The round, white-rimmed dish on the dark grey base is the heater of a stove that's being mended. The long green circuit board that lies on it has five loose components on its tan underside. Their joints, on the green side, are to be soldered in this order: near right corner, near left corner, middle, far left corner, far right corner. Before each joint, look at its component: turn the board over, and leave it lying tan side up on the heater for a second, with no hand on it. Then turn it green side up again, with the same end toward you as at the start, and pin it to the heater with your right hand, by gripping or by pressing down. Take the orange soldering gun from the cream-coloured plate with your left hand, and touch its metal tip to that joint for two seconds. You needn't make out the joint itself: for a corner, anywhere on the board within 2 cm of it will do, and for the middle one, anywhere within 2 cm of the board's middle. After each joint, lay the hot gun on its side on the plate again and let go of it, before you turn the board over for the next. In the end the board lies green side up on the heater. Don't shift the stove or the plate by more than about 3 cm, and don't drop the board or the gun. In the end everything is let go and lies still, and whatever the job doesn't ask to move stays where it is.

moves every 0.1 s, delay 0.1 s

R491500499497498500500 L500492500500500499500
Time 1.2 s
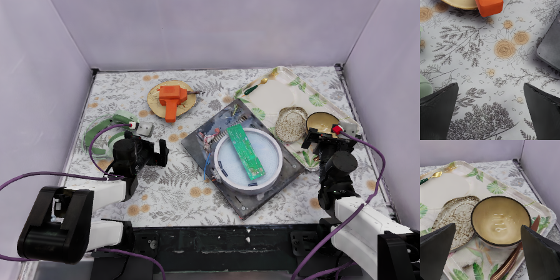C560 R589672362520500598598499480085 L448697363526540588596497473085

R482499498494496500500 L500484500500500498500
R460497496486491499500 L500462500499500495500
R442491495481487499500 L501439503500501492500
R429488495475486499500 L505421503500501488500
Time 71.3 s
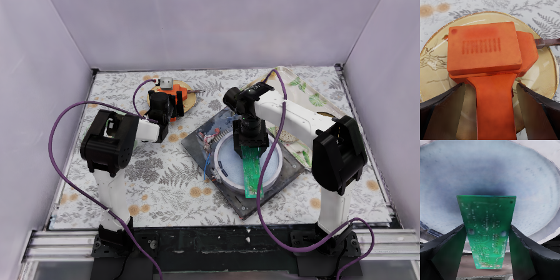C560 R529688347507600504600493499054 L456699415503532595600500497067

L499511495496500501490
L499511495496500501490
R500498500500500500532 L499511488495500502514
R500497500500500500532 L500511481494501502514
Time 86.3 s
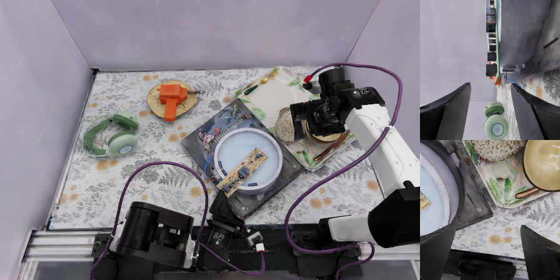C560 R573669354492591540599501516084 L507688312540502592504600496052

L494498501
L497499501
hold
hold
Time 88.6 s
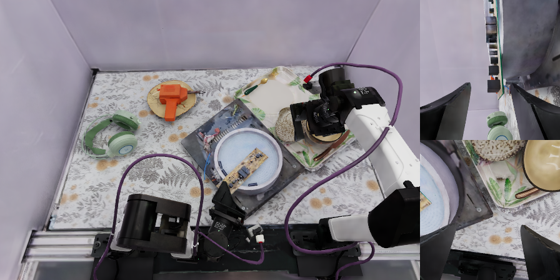C560 R573669354492591540599501516084 L510688318545503589501600496052

hold
hold
hold
hold
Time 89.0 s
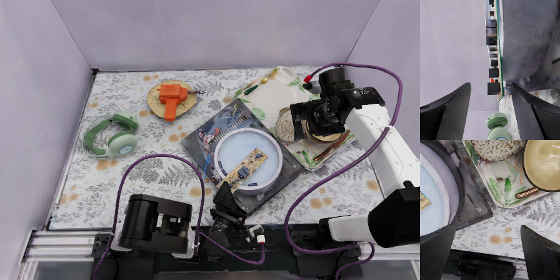C560 R573669354492591540599501516084 L511687318545503589502600496052

L499501501
L500502501
L500503502
L500504502499501500500
L500503502
L500503502
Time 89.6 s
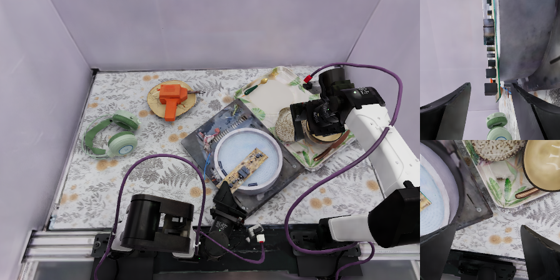C560 R573669354492591540599501516084 L511688319545503589501600496052

L500503501
L499503501
L499503500
L499502500
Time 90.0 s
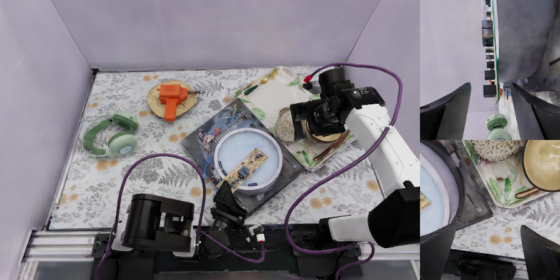C560 R573669354492591540599501516084 L511689319545504589501600495052

L499502500
L499502500
hold
L499502500
L498501500
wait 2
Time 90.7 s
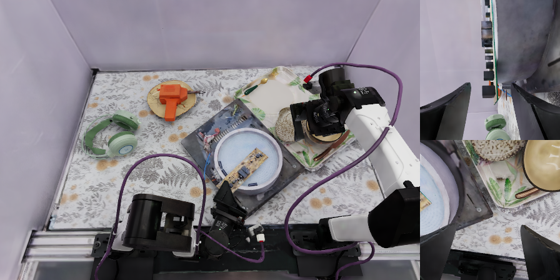C560 R573669354492591540599501516084 L511689319546504589502600495052

hold
hold
hold
hold
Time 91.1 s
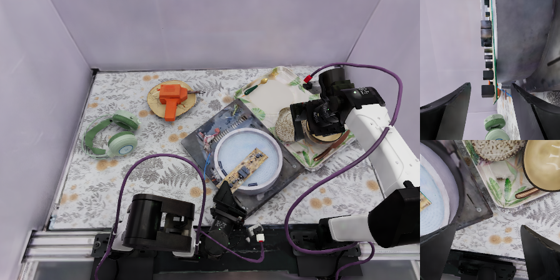C560 R573669354492591540599501516084 L511689319546504589502600495052

hold
hold
hold
L500499500500500500460
L501499500500500500460
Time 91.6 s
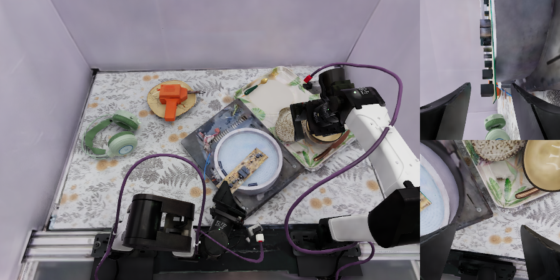C560 R573669354492591540599501516084 L511689319546504589502600495043

L501499500500500500460
L501502500499500502482
L501503500499500502483
L501503500499500502483
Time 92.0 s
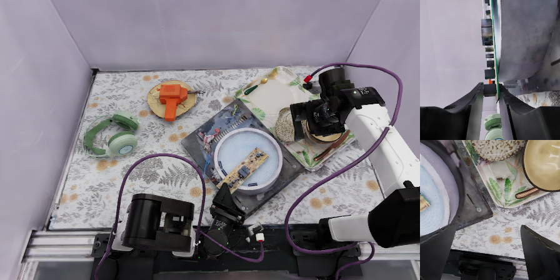C560 R573669354492591540599501516084 L511688319545503589503600495018

L501503500499500502483
L501503500
L501503500
L501497500500500500490
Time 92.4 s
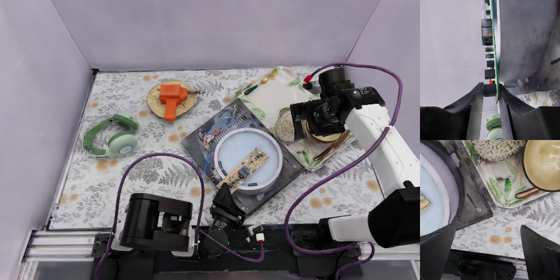C560 R573669354492591540599501516084 L511688319545504589502600495018

L501491500501500500490
L502480499499500491490
L504469499497499483490
L508465497488497462490
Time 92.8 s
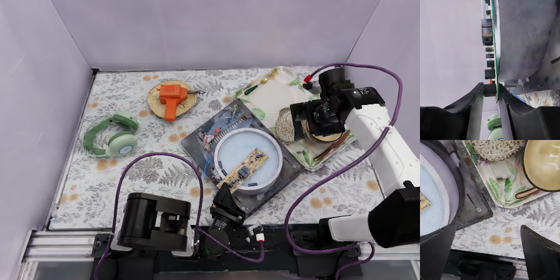C560 R573669354492591540599501516084 L511687319546504589503600494017

L513466496480496445490
L518474495473495430490
L520482495468494422490
L519488494466494418490
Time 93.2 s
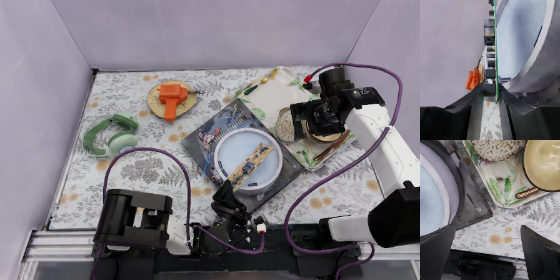C560 R573669354492591540599501516084 L514680319544500590551582475017

L519489494465494415490
L520486494465494412490
L521484494466494410490
L522481494466494408490
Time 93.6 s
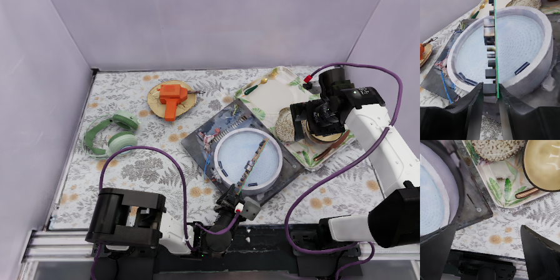C560 R573669354492591540599501516084 L518682317540500592590517461017

L522480495467494407490
L522481496467494406490
L521484497468494407490
L520490497469495410490
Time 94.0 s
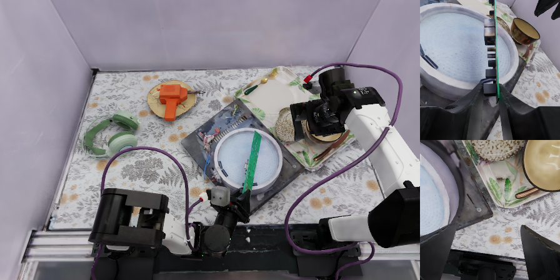C560 R573669354492591540599501516084 L523681315535500594573437472017

L520491497470495411490
L516496497475495425490
L511500497479495439490
L505502499486496459490
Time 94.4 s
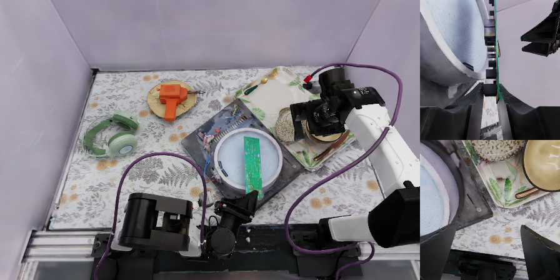C560 R573669354492591540599501516084 L528685315531502595517402496017

L503504499490497474490
L502506499494498486490
L502505498497498492490
L502503498499498495490
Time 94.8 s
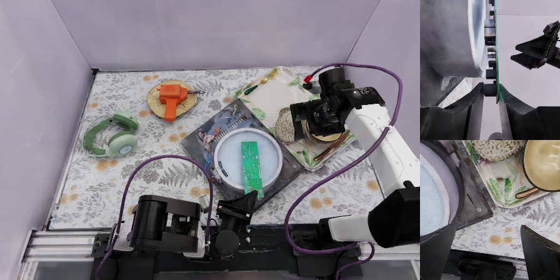C560 R573669354492591540599501516084 L528687315531504595496400506017

L503501498500498497490
L502500498
L502500498
L502500498
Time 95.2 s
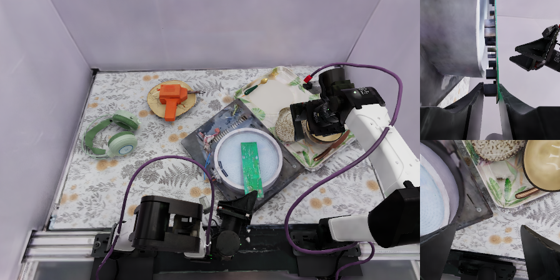C560 R573669354492591540599501516084 L528688315530504595494400506017

L502500498
L501500498
L500500498
hold
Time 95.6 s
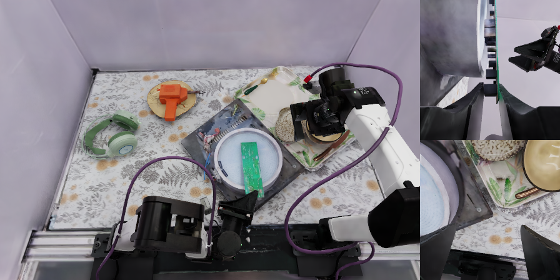C560 R573669354492591540599501516084 L529688315529504596492400506017

hold
hold
hold
hold
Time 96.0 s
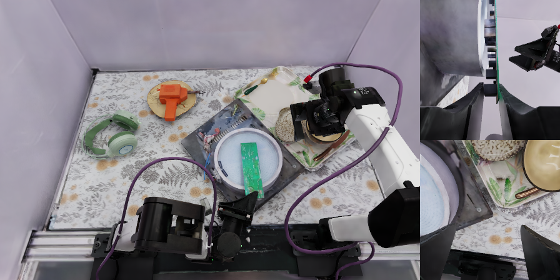C560 R573669354492591540599501516084 L529688315529503596493400506017

hold
L500499500500500500540
L500499500500500500540
L500499500500500500540
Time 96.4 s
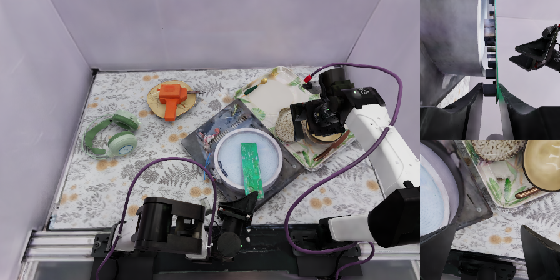C560 R573669354492591540599501516084 L529688315529503596494400505053

L500499500500500500527
L500499500500500500523
L500499500500500500516
hold
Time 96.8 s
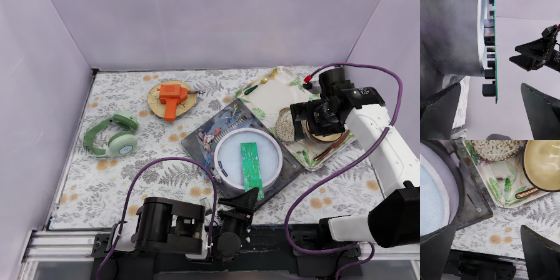C560 R573669354492591540599501516084 L529688315529503596494400505079

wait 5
L501499497
L501499493500501500500
L502499487500502500500
L503499483500503500500
L502499483500503500500
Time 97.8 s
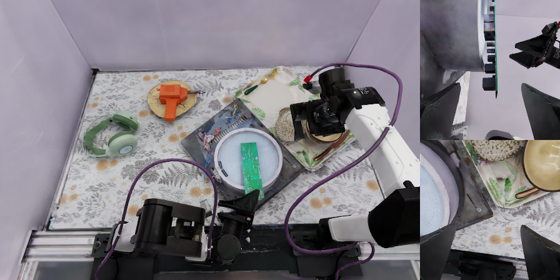C560 R573669354492591540599501516084 L529688311531503595494400505079

L501499484500503500500
L500499489
L499499493
L494486495
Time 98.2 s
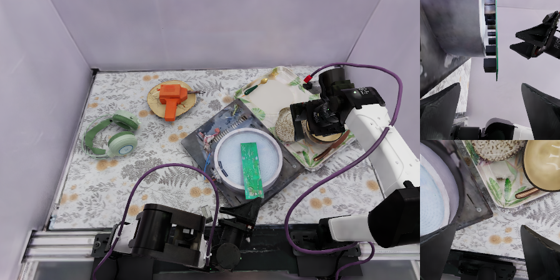C560 R573669354492591540599501516084 L530688307534503594494400505079

L489474496
L477452501500500502500
L466439507500500506500
L454453530501500517500
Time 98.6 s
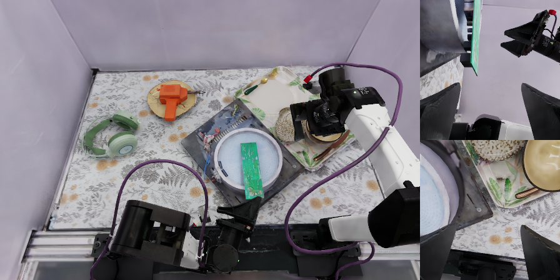C560 R573669354492591540599501516084 L526674306535503594492400506079

L449474549502501528500
L447506566503502540500
L452526569503505548500
R493501499498501500500 L457532564501509551500
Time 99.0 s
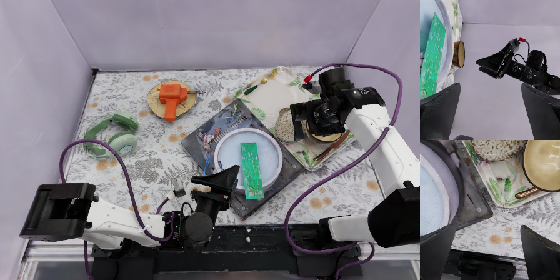C560 R573669354492591540599501516084 L507658325527505596506400504079

R488501498497501499500 L460531561499511551500
R471503495493503498500 L462530559498513550500
R459503493489505497500 L464527558497514548500
R450502491487508495500 L468521559497515545500
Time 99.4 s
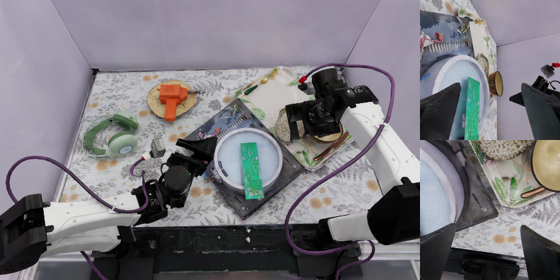C560 R565670354492593536598502517084 L490663348520517596548412506079

R449503488485511494500 L471514561498516541500
R450504485484513493500 L473518563498516540500
R451504483484514493500 L474523565498516539500
R453505483484514492500 L473523566500515538500
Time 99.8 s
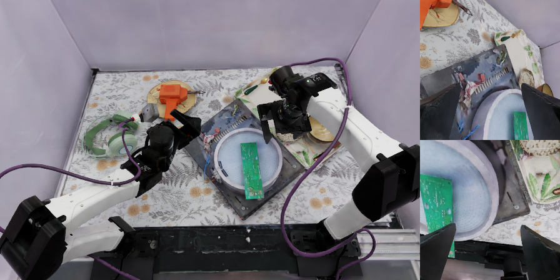C560 R546671352496597523599501513084 L476668369516529594578438506079

R453505482483514491500 L472518569502514537500
R462514482485513492500 L469514571504513536500
R470522483486511492500 L467509575505512535500
R488530483490509493500 L468507574506510533500
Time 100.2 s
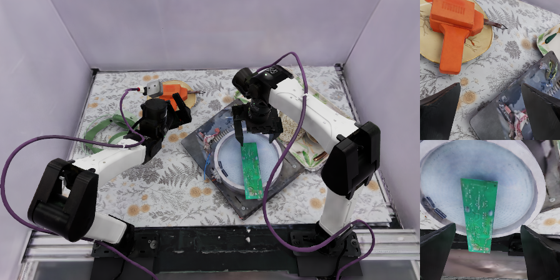C560 R529676350502599510600497506084 L465676390511539592595470502079

R496531488494506495500 L469507571507509531500
R501528492497504497500 L479511558507508524500
R503528493498503498500 L486515548506507517500
R502521496 L495512534506505510500
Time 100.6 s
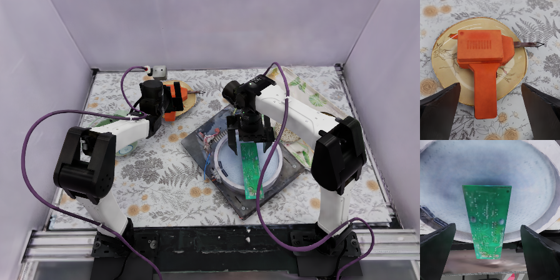C560 R529684348506600504600493502084 L457683407506541591600497495079

R501516497 L500506526506504504500
R501510497 L501496519507503500500
R502507496 L501489516507502498500
R503505494 L501487514507501497500
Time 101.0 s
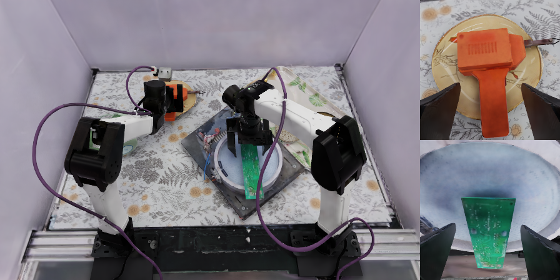C560 R528687349505600506600495501084 L457688410506541591600503492079

R504505493498501498500 L500488513506501497500
R504504492498501498500 L500490512506501497500
R505503493498501498500 L500491511506501497500
R503501496 L499492510505500498500
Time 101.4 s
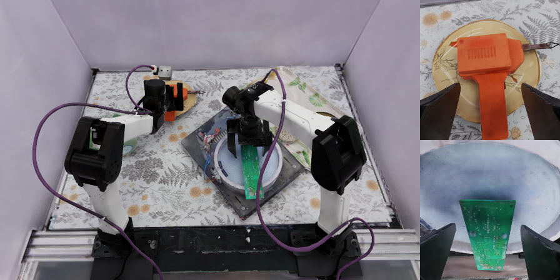C560 R529689347507600504600493500084 L457686412507539592600502492079

R502499498 L499495506503500498500
R501498499 L500497503
R501498499
R501498499
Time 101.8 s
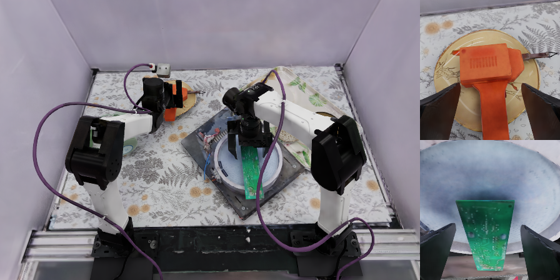C560 R529689347507600504600493499084 L457684414507536593600501492079

R501498500
R501498500
R501498500
R500498500
R500498501
R500498501
R500498501
R500498501
R500498501
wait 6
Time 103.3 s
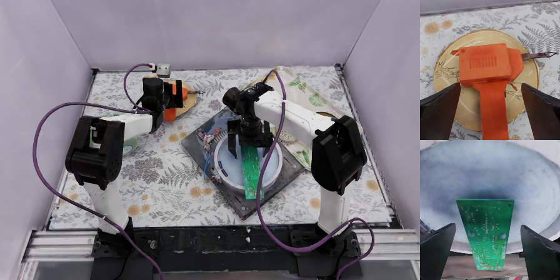C560 R529689347507600504600493499084 L457685414508536593600500492079

hold
R499500500500499500460 L500507501500500501505
R499500500500499500460 L500514502500500501505
R499500500500499500466 L500526503
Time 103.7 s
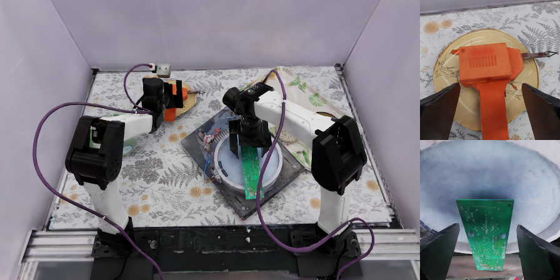C560 R529689347507600504600493499054 L457686414508537593600500492084

R499500500500500500487 L500535504500499501500
R499500500500500500487 L499535503
R499500500500500500487 L499531502
L498521500
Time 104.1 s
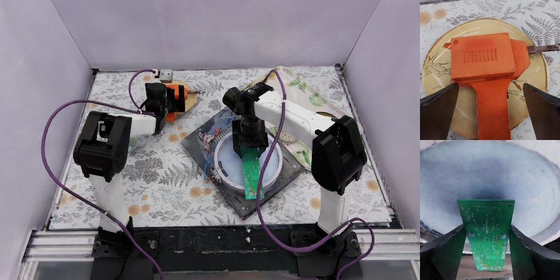C560 R529689347507600504600493499054 L457696415507539592600501492084

L498513500
R499501500 L498507499
R499502500 L498505499
L498504498
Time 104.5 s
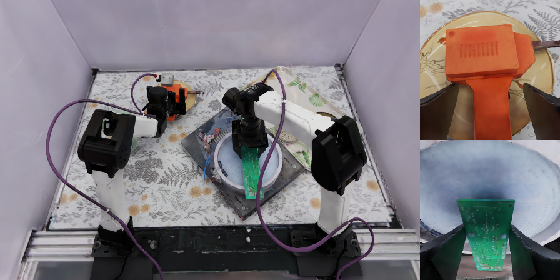C560 R529689347507600504600493500054 L457698416507538592600501492084

L498504498
L498505498
L498505498
L498504498
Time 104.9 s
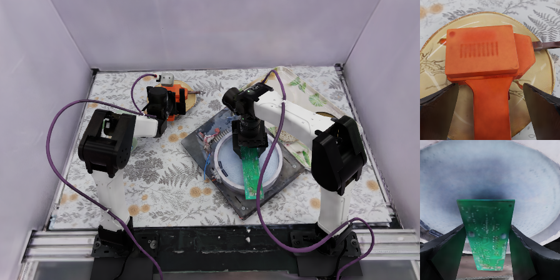C560 R529689347507600504600493500054 L457698416507537593600501492084

L498503498
L498502498
L499501499
L499502499
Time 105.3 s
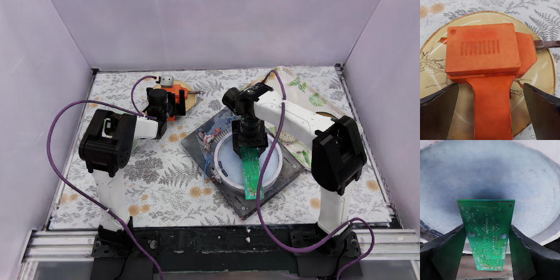C560 R529689347507600504600493500054 L457699416507536593600501493084

hold
hold
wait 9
L500501499499500500460
R500502500 L500501499499500500460
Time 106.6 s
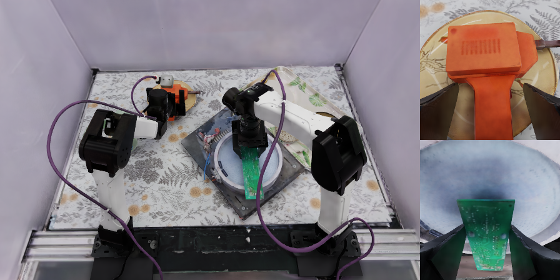C560 R529689347507600504600493500054 L457699415506537593600501493075

R500502500 L500500500500500500460
R500502500 L501500500500500500460
R500502499 L502488502500500500460
R500502499 L502476505500500500460
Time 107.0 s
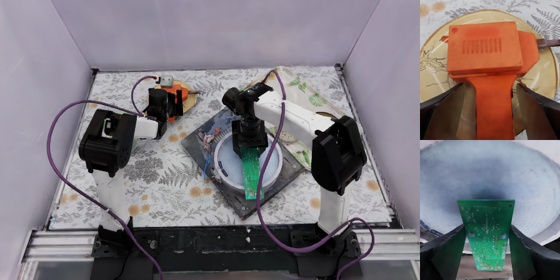C560 R529689347507600504600493500054 L456699415506537593600501493066

R500502499 L502453507
R501502500 L503430508
R501502500 L502419506
L502409507507500498490
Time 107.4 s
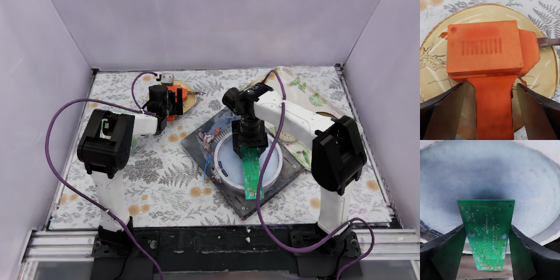C560 R529689347507600504600493500054 L456699414505548588600503493067

R500502499 L503411512513500497490
R500502499 L505413519518500496490
L506415524522500495490
L507415527524500495490
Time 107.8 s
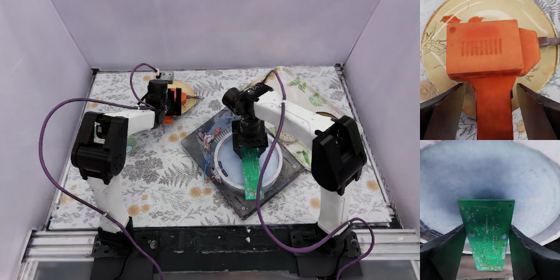C560 R529689347507600504600493500054 L455697410504556583600504493066

L507415527524500495490
L507415527524500495490
L506416528524500494490
L506419528525500494490
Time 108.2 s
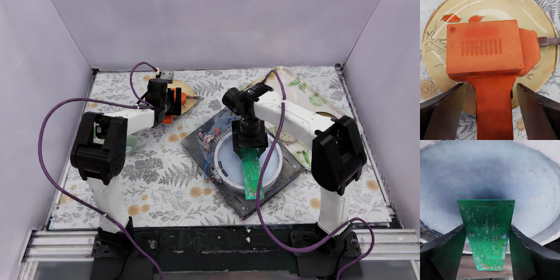C560 R529689347507600504600493500054 L455695410504557582600505493066

L506425527524500495490
L505440522521500495490
L504460517516500496490
L503480513511500498490
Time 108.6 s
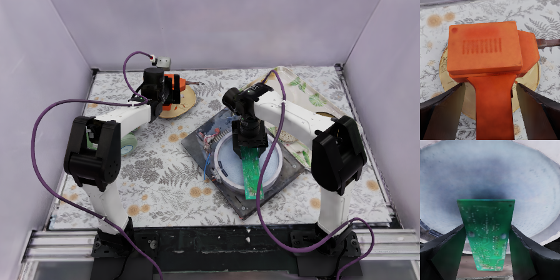C560 R529689347507600504600493500054 L456678414505543590600502493066

L502495509506500499490
L502502506503500499490
L501503505
L501504504
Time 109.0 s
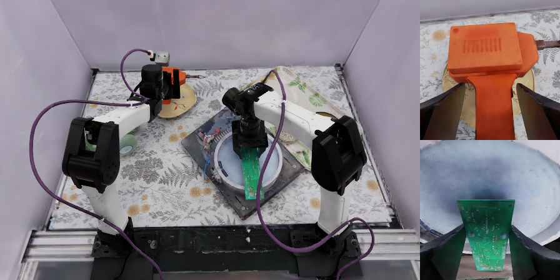C560 R529689347507600504600493500054 L456675416506538592600501493066

L501506503
L500508502
L500509501
L500508501
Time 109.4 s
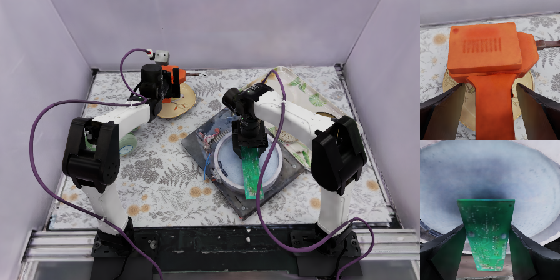C560 R529689347507600504600493500054 L457675417506537593600501493066

L501507501
L501504500
hold
hold
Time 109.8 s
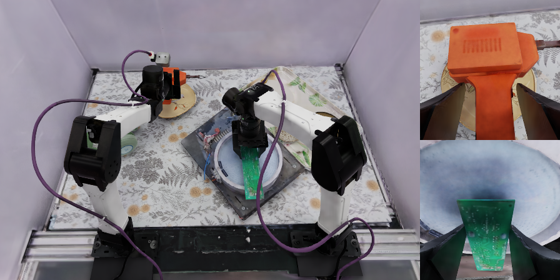C560 R529689347507600504600493500054 L457677417506539592600501493066

hold
L500498500
L501496494501501500490
L501495488502501501490
L504491469502503503490
L505485452503504505490
L508471434505506508490
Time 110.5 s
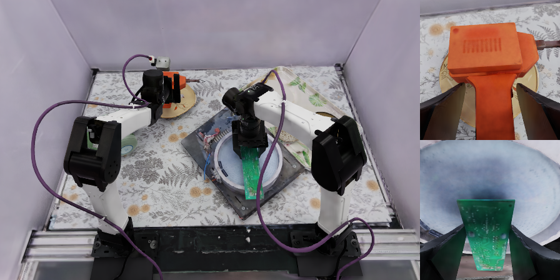C560 R529689347507600504600493500054 L456683410506543590600503492066

L512454427509507508490
L511447425511507509490
L507453423511507510490
L498466421508506512490
